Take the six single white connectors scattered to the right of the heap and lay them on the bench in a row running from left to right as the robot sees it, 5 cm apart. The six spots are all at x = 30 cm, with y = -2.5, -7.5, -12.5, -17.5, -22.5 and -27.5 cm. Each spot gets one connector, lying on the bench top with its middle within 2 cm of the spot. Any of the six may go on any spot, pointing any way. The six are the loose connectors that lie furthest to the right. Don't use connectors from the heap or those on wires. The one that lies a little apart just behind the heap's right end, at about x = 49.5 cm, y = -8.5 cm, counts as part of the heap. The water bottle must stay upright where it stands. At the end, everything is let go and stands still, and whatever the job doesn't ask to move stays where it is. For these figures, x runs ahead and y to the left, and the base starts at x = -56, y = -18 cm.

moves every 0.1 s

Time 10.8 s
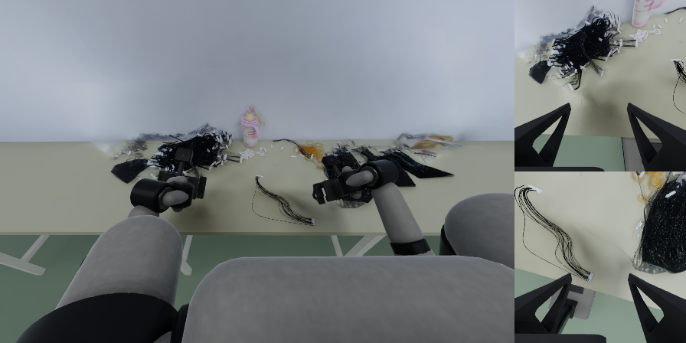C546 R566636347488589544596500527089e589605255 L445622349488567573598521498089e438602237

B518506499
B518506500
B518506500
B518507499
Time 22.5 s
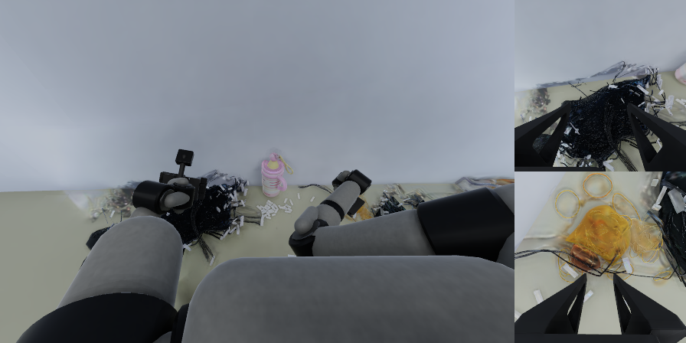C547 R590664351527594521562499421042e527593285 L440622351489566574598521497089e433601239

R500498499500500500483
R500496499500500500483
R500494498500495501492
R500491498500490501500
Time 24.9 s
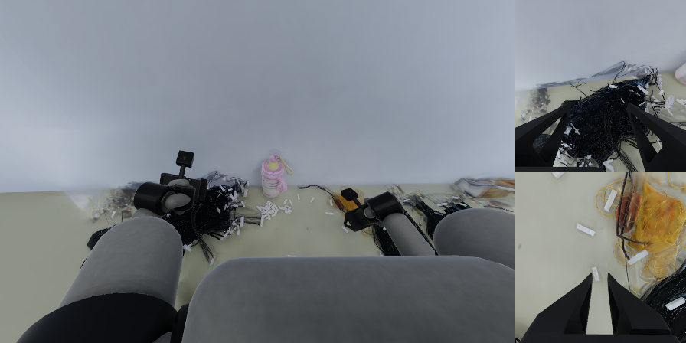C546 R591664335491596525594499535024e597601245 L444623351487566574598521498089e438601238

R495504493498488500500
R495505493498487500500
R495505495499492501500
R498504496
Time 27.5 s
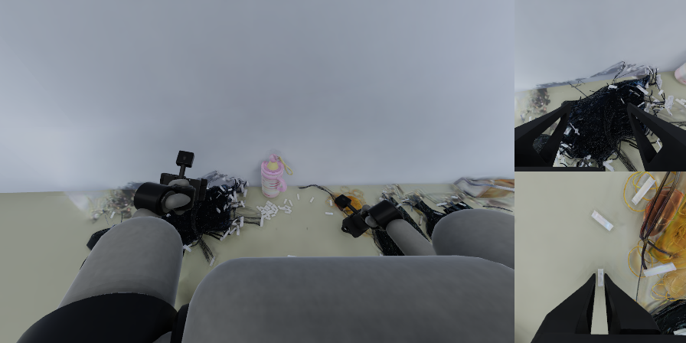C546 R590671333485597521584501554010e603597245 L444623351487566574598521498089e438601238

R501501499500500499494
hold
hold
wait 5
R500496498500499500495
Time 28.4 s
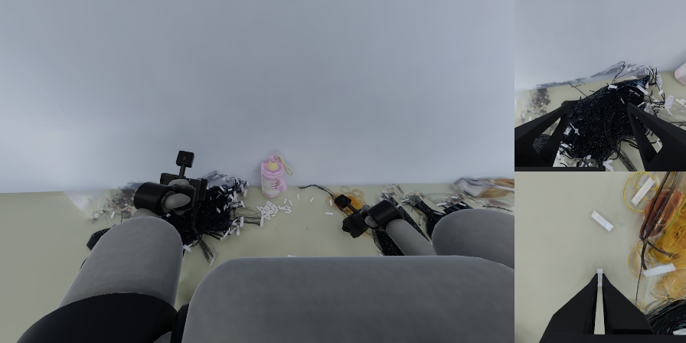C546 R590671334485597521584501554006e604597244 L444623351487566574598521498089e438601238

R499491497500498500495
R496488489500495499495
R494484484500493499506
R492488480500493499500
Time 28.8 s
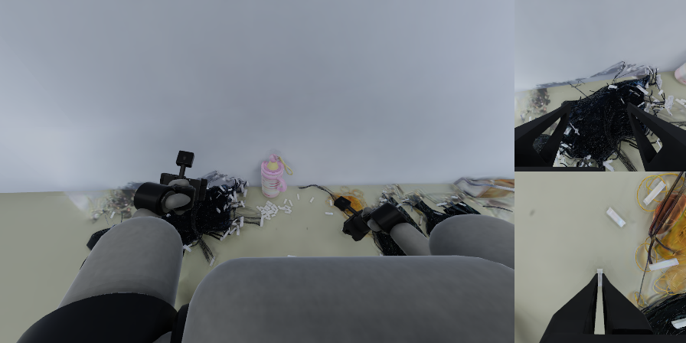C546 R587667329485597520580500560006e606595241 L444623351487566574598521498089e438601238

R491495478500494500500
R491498480500495501500
R493497485500496500500
R494498491500496500500
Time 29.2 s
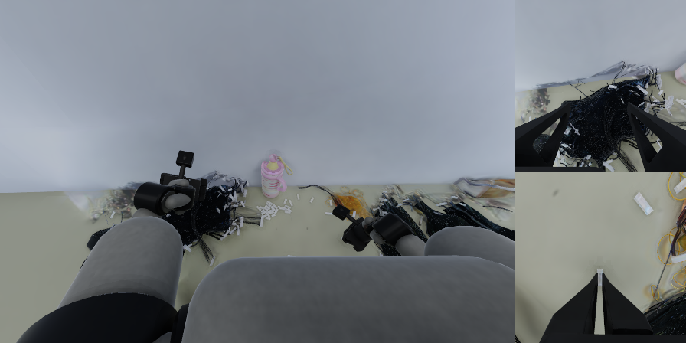C546 R585667321484597518577501564006e607593235 L444623351487566574598521498089e438601238

R495499494501495500500
R497500496501496500500
R498499496501496499500
R500497500e507492502
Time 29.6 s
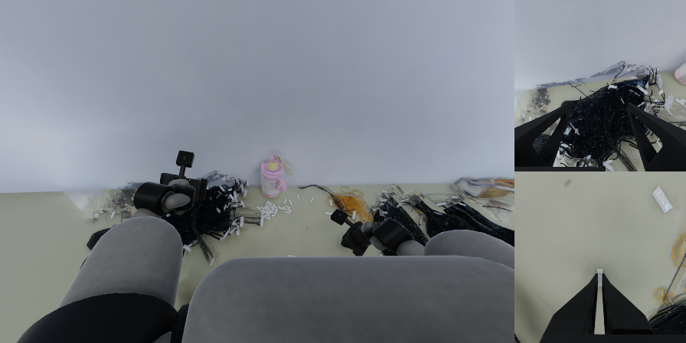C546 R583669317482597517573501568006e609592233 L444623351487566574598521498089e438601238

R499499501501496499500e508491504
R499501502501494500500
R501500502501496500500
R504500502
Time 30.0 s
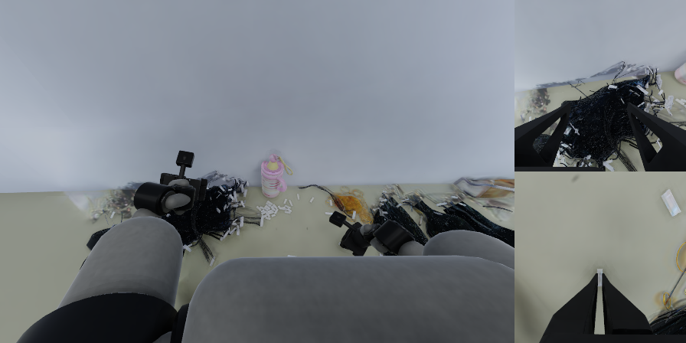C546 R582670317481597517569501572006e610590234 L444623351487566574598521498089e438601238

R502499503
R502499503501499499517
R501498503501499499517
R501497503501500500510
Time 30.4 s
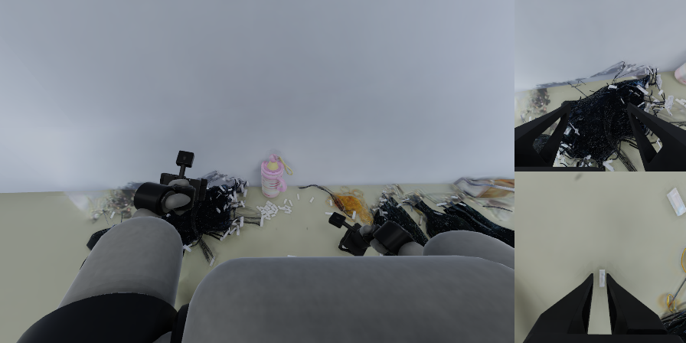C546 R581671316481597516569502573020e610590233 L444623351487566574598521498089e438601238

R500500500500500500500 B500500500
R500500500
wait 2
R502493500
R502487500
R502477509500499499524
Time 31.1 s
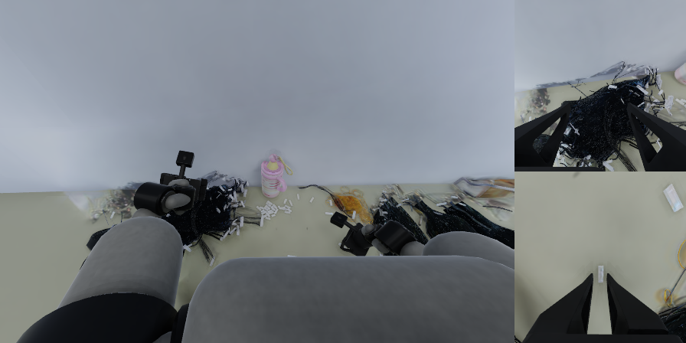C546 R582669316481597515569502572027e611589234 L444623351487566574598521498089e438601238

R498469519501496500524
R501473532502493499513
R501480539501490499500
R505487533500492499500e511482535
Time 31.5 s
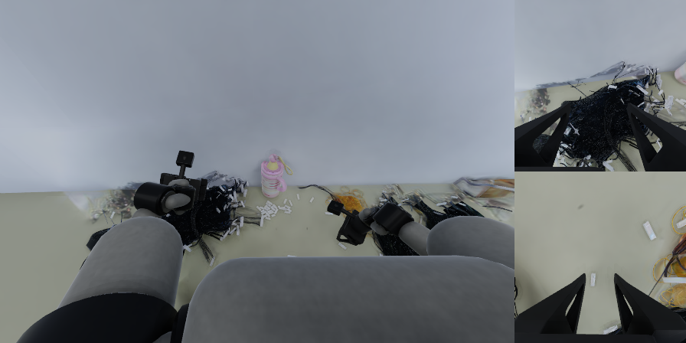C546 R581662325479597511562504579044e615584244 L444623351487566574598521498089e438601238

R509486538502491497500
R506489541502489497500
R506490536502490498500
R505489539503490498500
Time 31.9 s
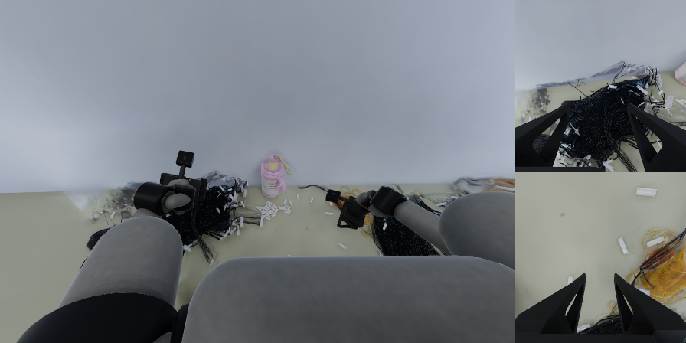C546 R584661338481598508550502587045e616580257 L444623351487566574598521498089e438601238

R503494539501488498500
R501495535501490499500
R502493538502491499500
R501497537502490498500
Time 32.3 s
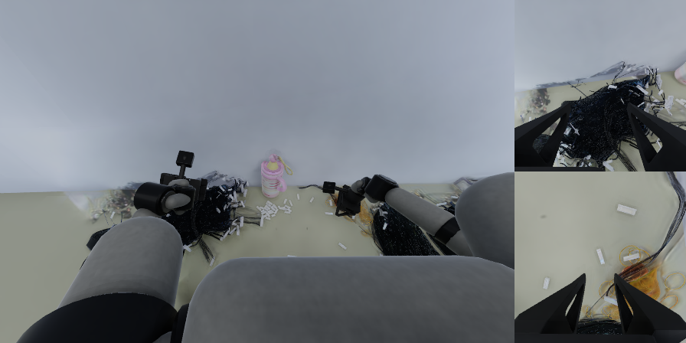C546 R585662350482598505536502593045e612579267 L444623351487566574598521498089e438601238

R501499533501490498500
R499495521501494500500
R499496518502495500500
R500500518501493499500
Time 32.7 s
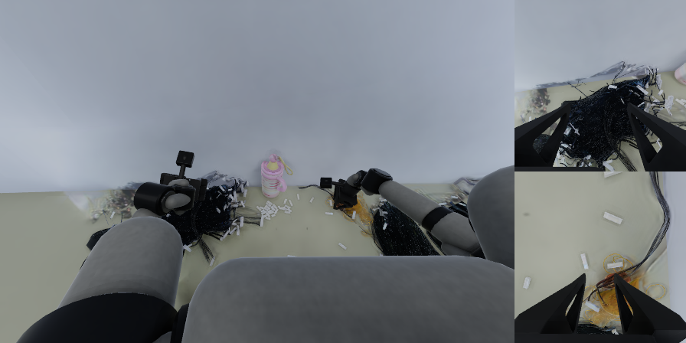C546 R585663358482598504527501596045e608580273 L444623351487566574598521498089e438601238

R501502517501493499500
R498499516501494499500
R499497510501497499500
R499498507501497500500
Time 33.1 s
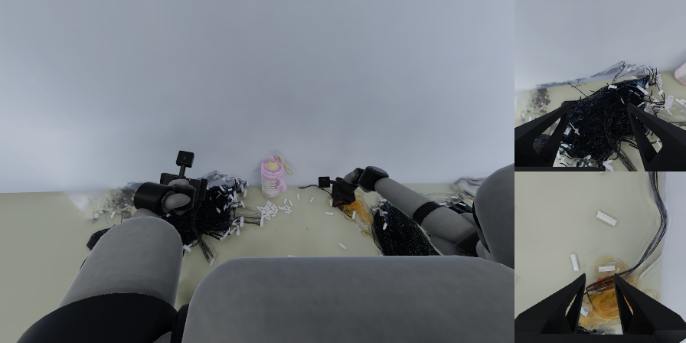C546 R585665361483598502520501598045e605580277 L444623351487566574598521498089e438601238

R500501507501495500500
R501502508501495499500
R501500508501496499500
R499499507
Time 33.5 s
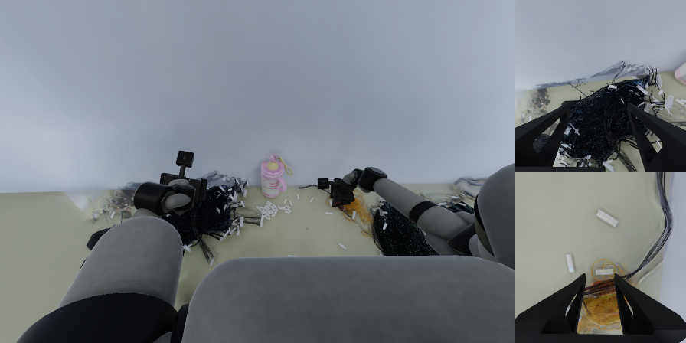C546 R585667363483599502514501599045e603581279 L444623351487566574598521498089e438601238

R500500505
R500499504
R501497504
R501495504
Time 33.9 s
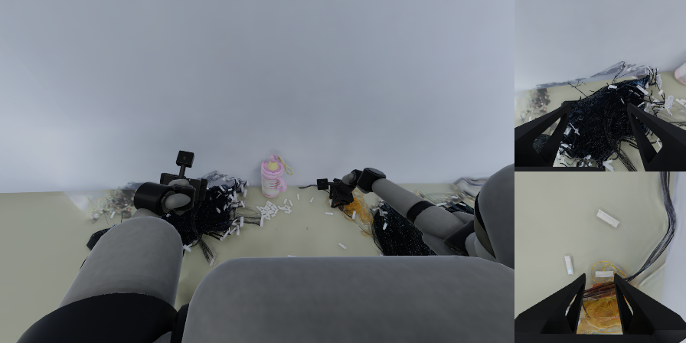C546 R585669363483599501514501599045e602581279 L444623351487566574598521498089e438601238

R501495504
R501495504
R501496504
R501496503
R500496503
R500498501
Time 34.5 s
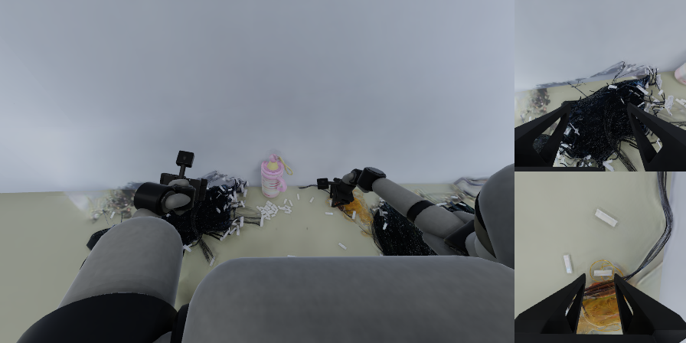C546 R585668363483599502514501599045e602581280 L444623351487566574598521498089e438601238

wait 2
R499501502
R498504503
R496506503
R498505500
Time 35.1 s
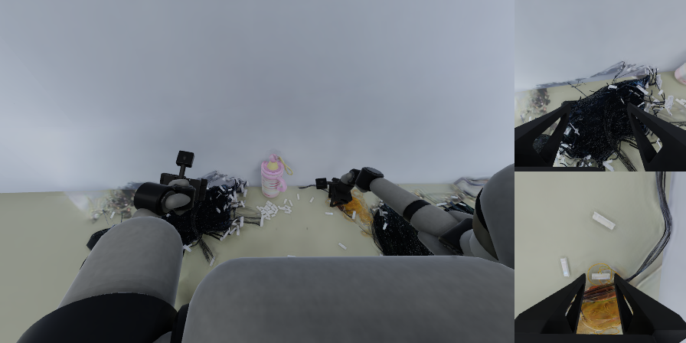C546 R584669364483599501514501599045e601582281 L444623351487566574598521498089e438601238

R499504500
R500504500
R501504500
R501503500
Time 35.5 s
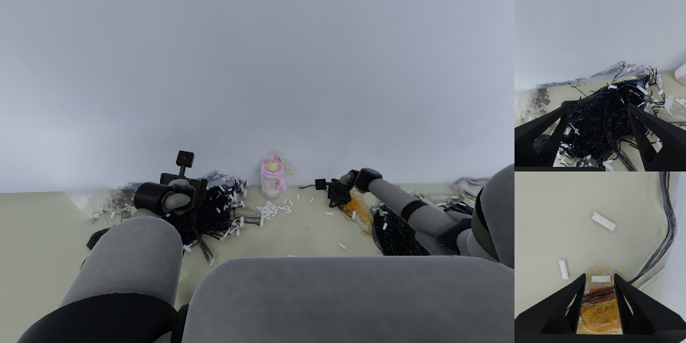C546 R584670364483599501513501599045e600582281 L444623351487566574598521498089e438601238

R501503500
R500502500
R500501500500500500479
R501501500500500500479
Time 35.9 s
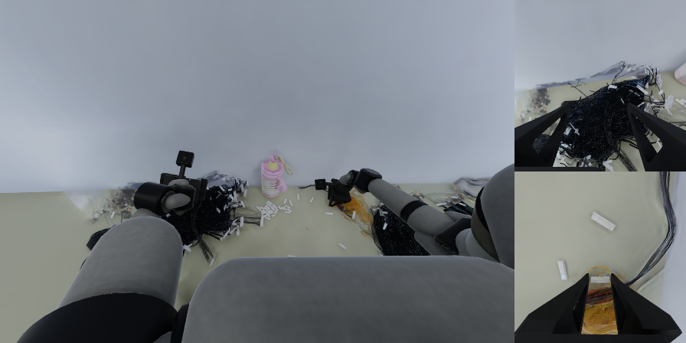C546 R584671364483599502513501599034e600582281 L444623351487566574598521498089e438601238

R501502499500500500490
hold
hold
hold
R501500500500500499506
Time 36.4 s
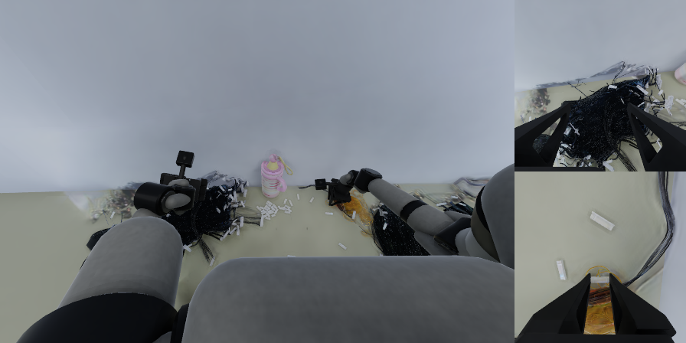C546 R584671365483599502513500599029e600582281 L444623351487566574598521498089e438601238

hold
hold
hold
R499493498
R499486497500501500500
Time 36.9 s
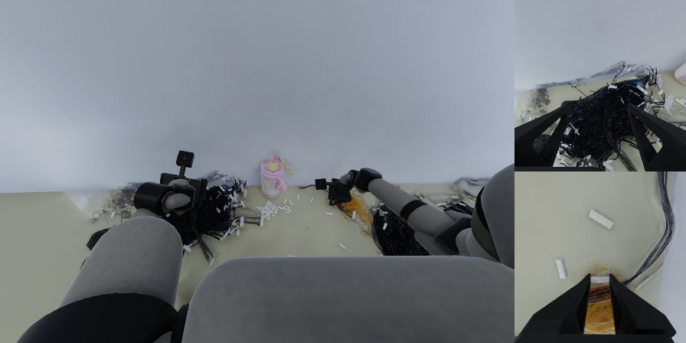C546 R585670365484599502514500599029e600582281 L444623351487566574598521498089e438601238

R493478486500503501500
R490475475499506501500
R488483464498505501500
R488491460497505501500
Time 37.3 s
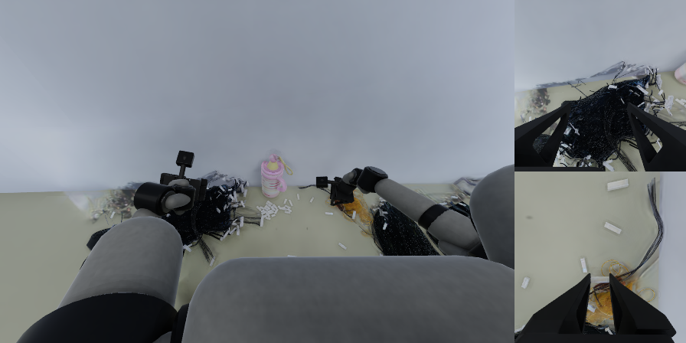C546 R581661357484599505522499598029e608579273 L444623351487566574598521498089e438601238

R491496468498504501500
R489497469499505501500
R488496466499507501500
R487497470499504501500
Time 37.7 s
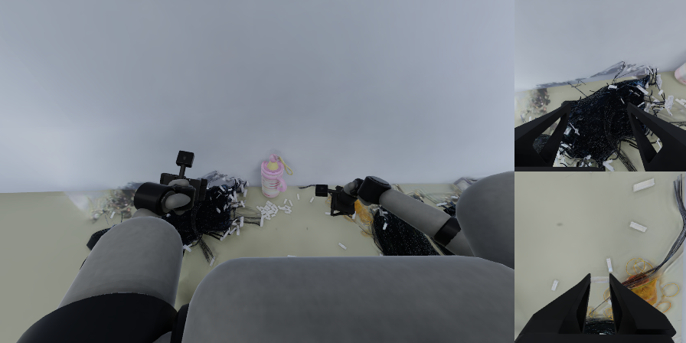C546 R578660346485599506529499596029e613578266 L444623351487566574598521498089e438601238

R490500470499505501500
R488499467499507501500
R487500470499505502500
R488504469498505502500
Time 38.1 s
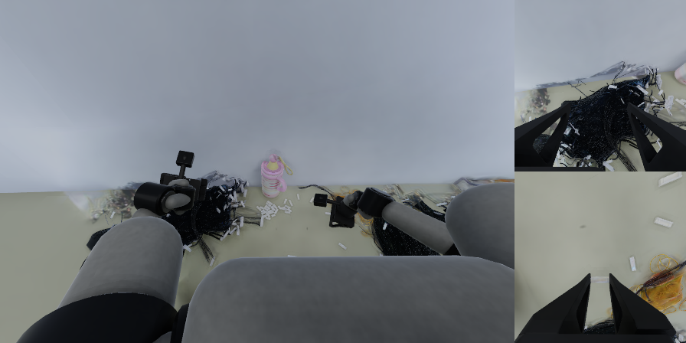C546 R574660333485599507538500593029e616578258 L444623351487566574598521498089e438601238

R490504469499506500500
R487504471499505501500
R488507475499505502500e501500490
R493507482499505501500e501500494
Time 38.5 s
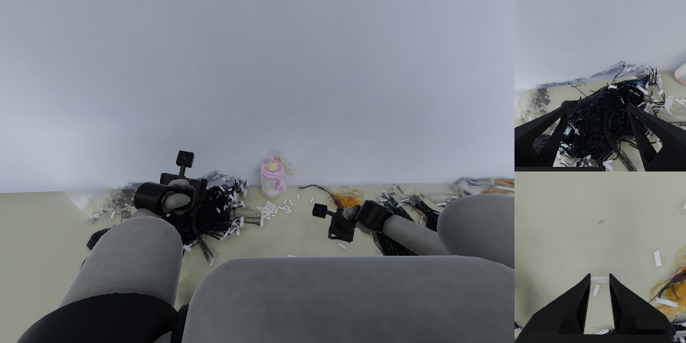C546 R572663324486599508546499589029e616580253 L444623351487566574598521498089e438601238

R493505484499504501500
R491503488499502502500
R492505490499503502500
R494504495500504501500
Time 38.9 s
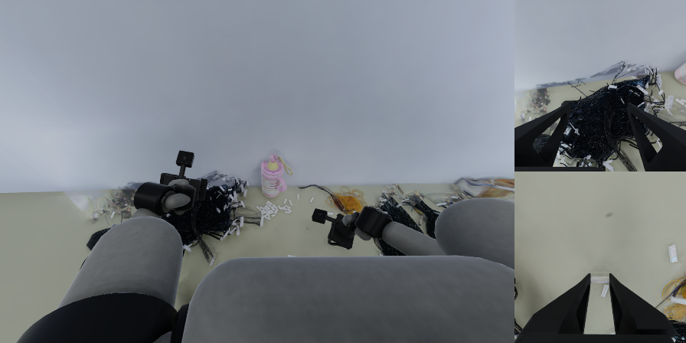C546 R571666320487599508549499587029e616581251 L444623351487566574598521498089e438601238

R494504495499504502500
R494503495499503502500e499500501
R496503497500503501500e499499502
R498505497499503501500
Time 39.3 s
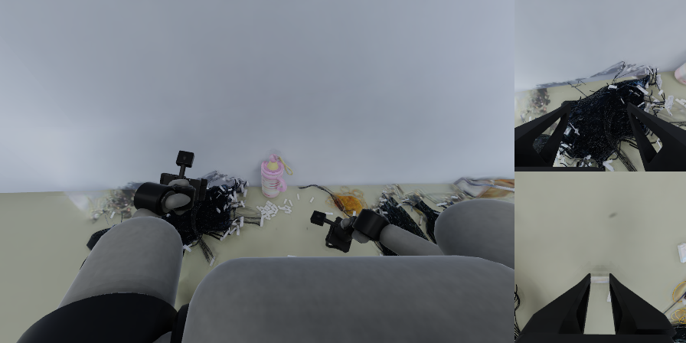C546 R570668319486599509553500585029e615583250 L444623351487566574598521498089e438601238

R498503499
R496501498
R497500499499500501514
R498499499499500501513
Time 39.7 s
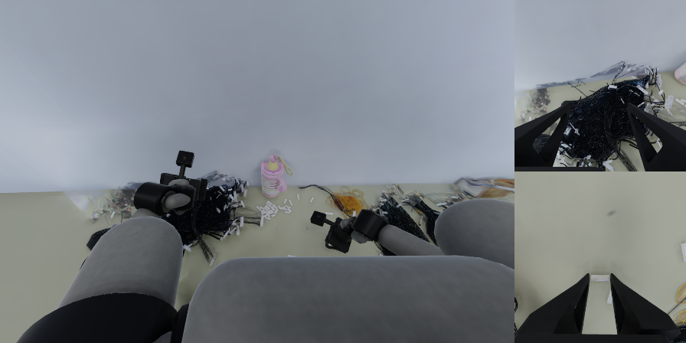C546 R570669319486599509555500584036e614584250 L444623351487566574598521498089e438601238

R497499498499500501508
R496498499
R496498499
R497498498
R498498499
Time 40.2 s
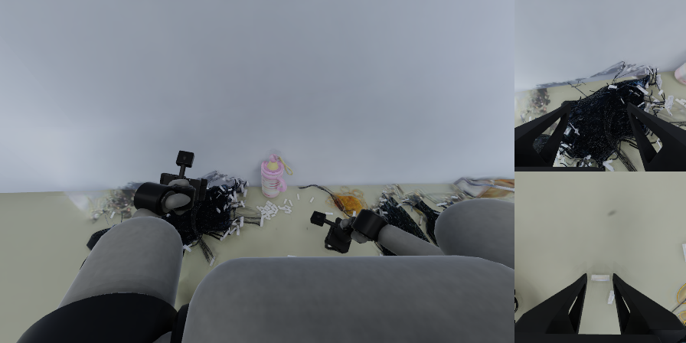C546 R570669318486599509555500584040e614584250 L444623351487566574598521498089e438601238

hold
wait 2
R499493499
R499486500
R501477509501497501495
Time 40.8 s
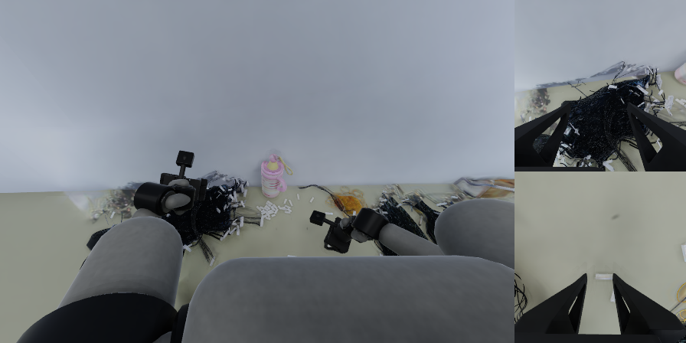C546 R568667318485599508555502584040e614583250 L444623351487566574598521498089e438601238

R507472518502496500495
R512477530503494500492
R511486536502492501492e505480524
R515493537501492500492e502483525
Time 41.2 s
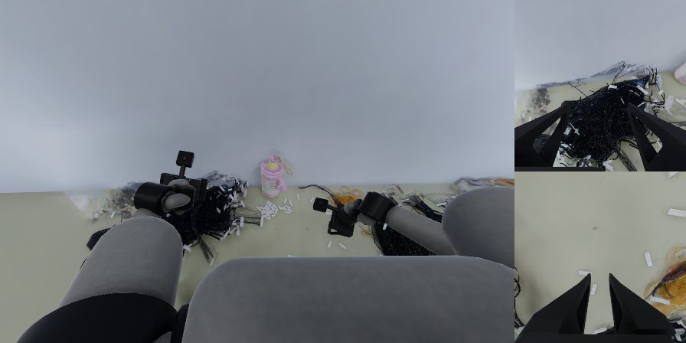C546 R571660327483598508548501588028e617576257 L444623351487566574598521498089e438601238

R510494525501495500500
R507497527503495501500
R507504528501492502500
R512506529501493500500
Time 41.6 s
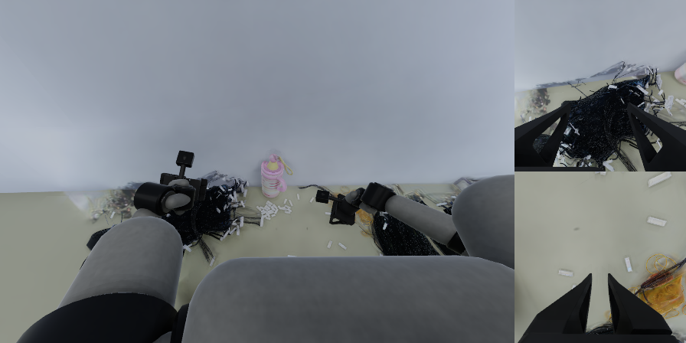C546 R576661339480598506539502592025e616575263 L444623351487566574598521498089e438601238

R509499526502494500500
R504501521502493501500
R505506516501493501500
R505507512500493501500
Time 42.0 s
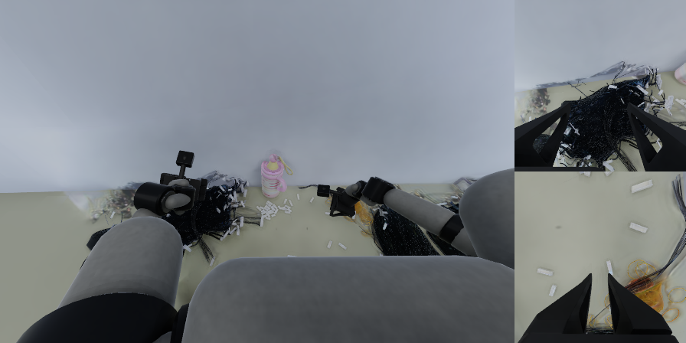C546 R578662346477597506530501595025e614575267 L444623351487566574598521498089e438601238

R503505510501494501500
R502502507501497500500
R502503505501496500500
R503504505501495500500
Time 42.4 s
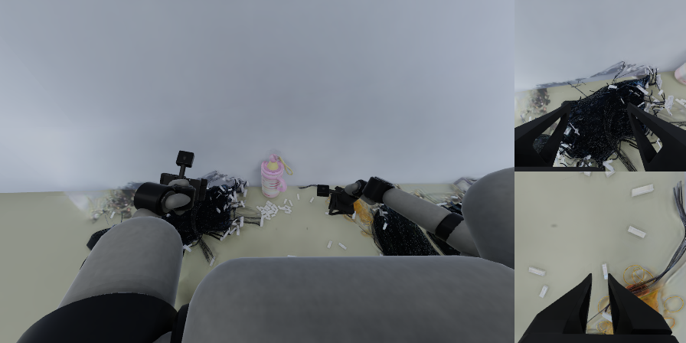C546 R578664349475597505524501597025e613576269 L444623351487566574598521498089e438601238

R504506505500495500500
R503505505500494500500
R502504504501496500500
R502503503
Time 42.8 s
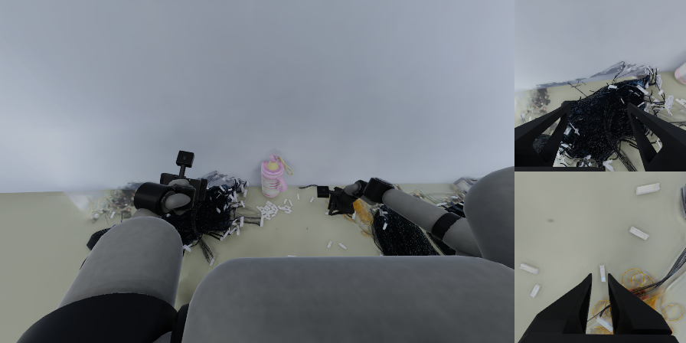C546 R578666350474596503518502598025e611577270 L444623351487566574598521498089e438601238

R502503501
R503501501
R503500501
R503500502
R503500502
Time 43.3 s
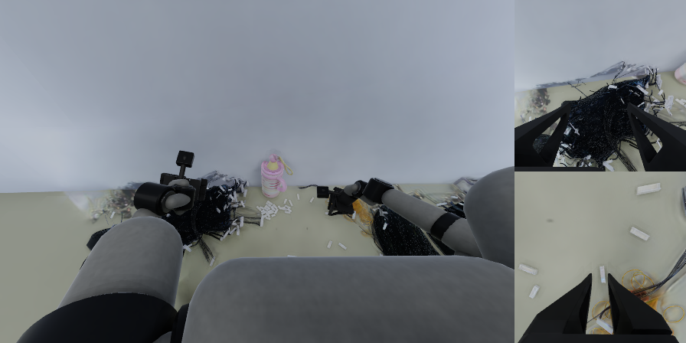C546 R578667350474596503518502598025e611577270 L444623351487566574598521498089e438601238

R503500502
R502499501
hold
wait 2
R500503501
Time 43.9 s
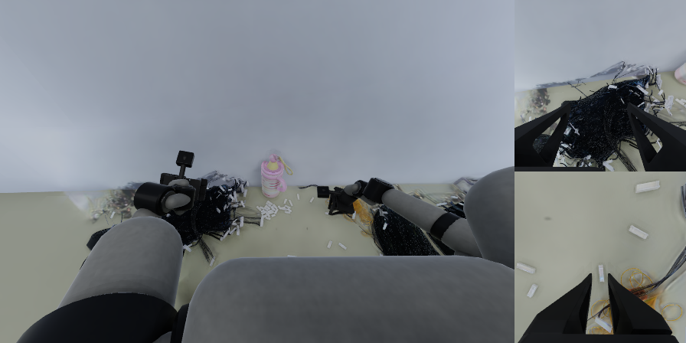C546 R579667350475597504518501598025e611578270 L444623351487566574598521498089e438601238

R500506501
R500507501
R499506501
R499505501
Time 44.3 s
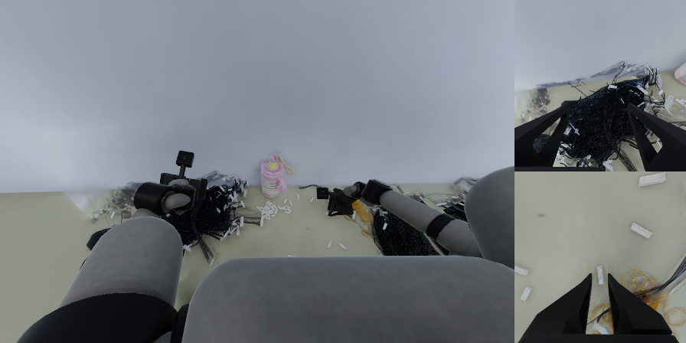C546 R579669351475597503518501598025e610579271 L444623351487566574598521498089e438601238

R499504500
R500503500
R500503500
R500502500
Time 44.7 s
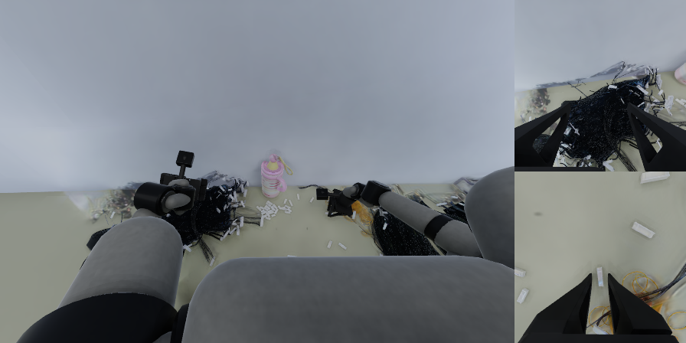C546 R579671351475597503518501598025e609580271 L444623351487566574598521498089e438601238

R499502500
R499501500500500500482
R500501500500500500482
R500501499500500500494
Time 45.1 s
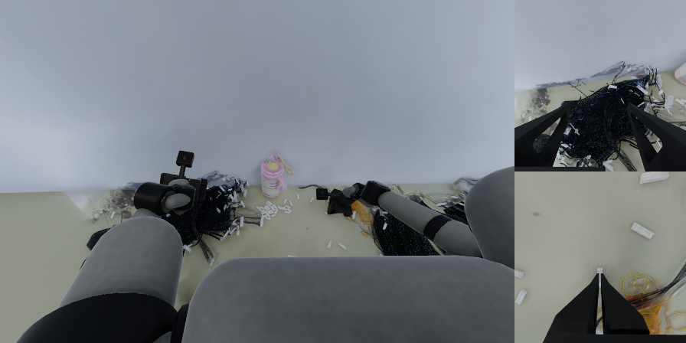C546 R579671351475597504518501598004e609580271 L444623351487566574598521498089e438601238

hold
hold
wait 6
R499493499500501500495
R498486498500501500495
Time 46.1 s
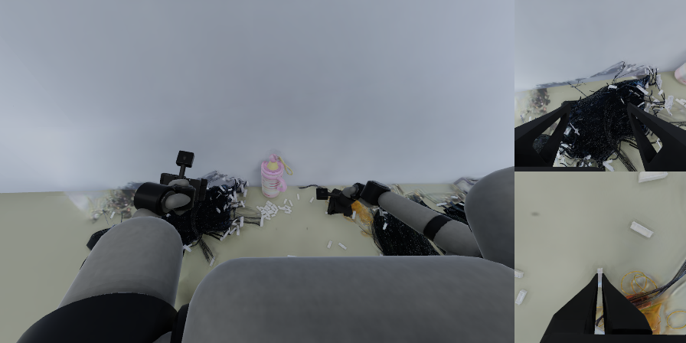C546 R579671351475597504518500598006e609580271 L444623351487566574598521498089e438601238

R491477488500503500500
R485472480500506501506
R480480471499506501500
R480489466498506500500
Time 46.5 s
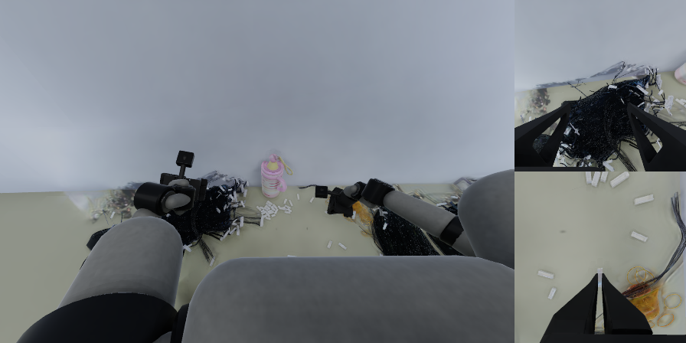C546 R574661344477597508527498596006e615575266 L444623351487566574598521498089e438601238

R482494471498504501500
R480495472499504502500
R481496470499506500500
R480497472498505501500
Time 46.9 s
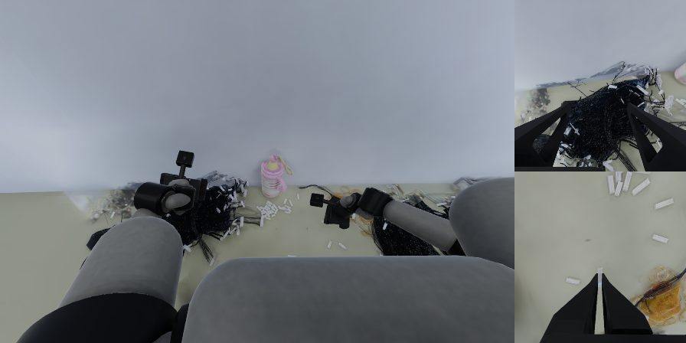C546 R568660335478597510534498594006e617575261 L444623351487566574598521498089e438601238

R480501472498505502500
R481503472499506501500
R480504472499505502500
R483506478499504502500
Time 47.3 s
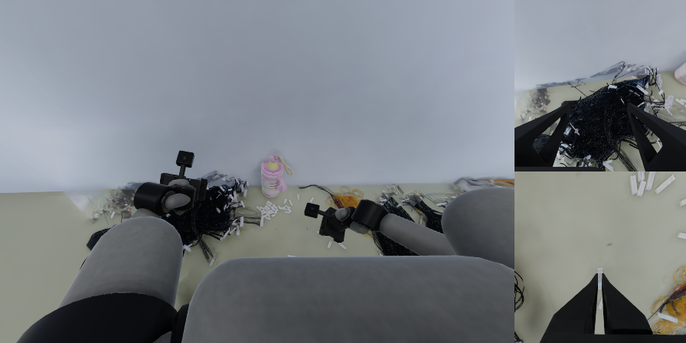C546 R562662325478597512542499591006e616578256 L444623351487566574598521498089e438601238

R486507483499505501500e497505497
R488506487499505501500e497503499
R489503491499503502500
R496503497500503501500
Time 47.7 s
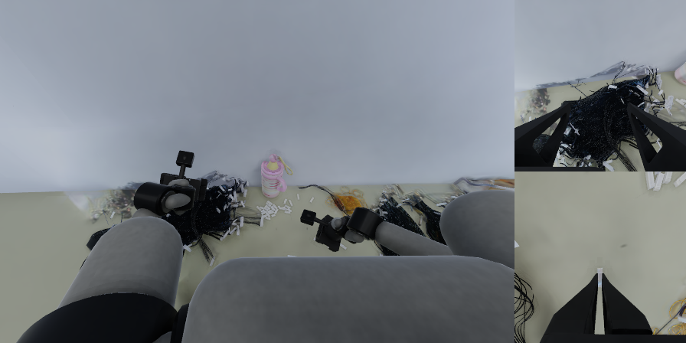C546 R558665319479597513547499588006e615580254 L444623351487566574598521498089e438601238

R496505496499504501500
R496506495498504501500
R496504497499504501500
R497503499499504501500
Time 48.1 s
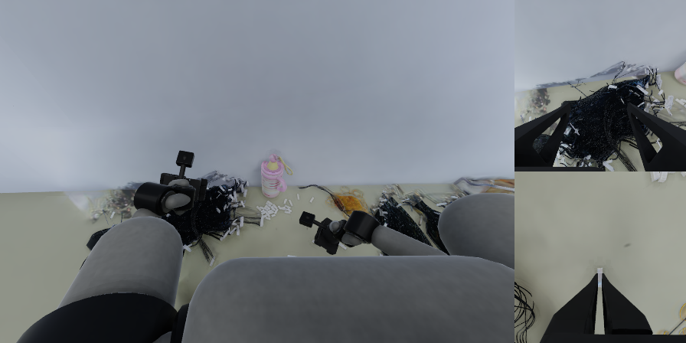C546 R558668318480597514552499586006e613583253 L444623351487566574598521498089e438601238

R497504498499504501500e498500502
R498503499e500497504
R498501499
R498497503500499501517
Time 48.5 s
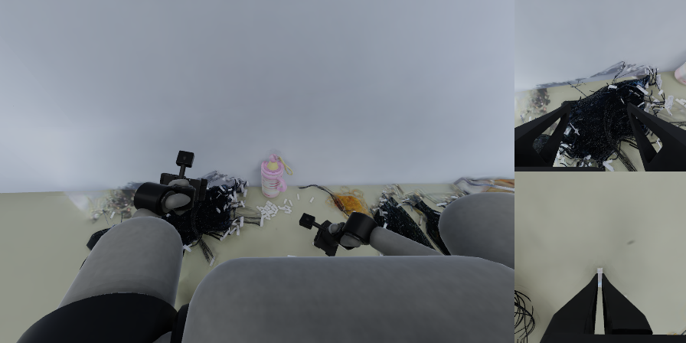C546 R558670317480597514555499584008e613584253 L444623351487566574598521498089e438601238

R497497501500499501517
R497497500500500501511
R497497499
R497497500
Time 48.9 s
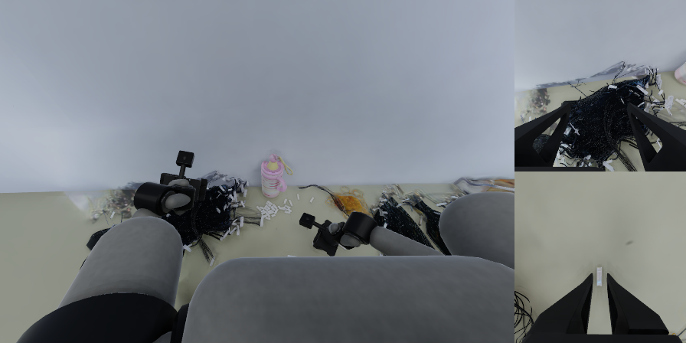C546 R558670318480597514555499584022e613584253 L444623351487566574598521498089e438601238

R497498500
R498498500
R498498499
hold
hold
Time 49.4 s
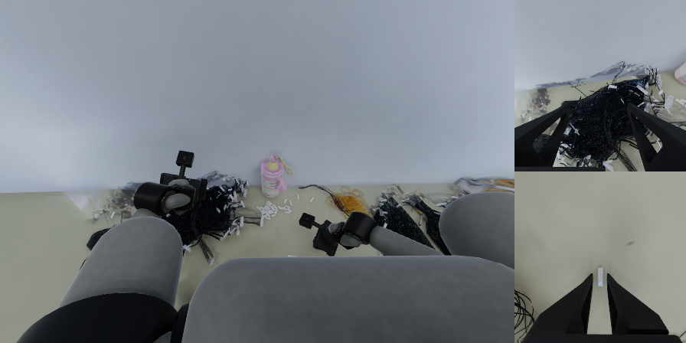C546 R558670317480597514555500584022e613584253 L444623351487566574598521498089e438601238

hold
R499492500
R500486500
R502478509500500500526
R507475518500500499526
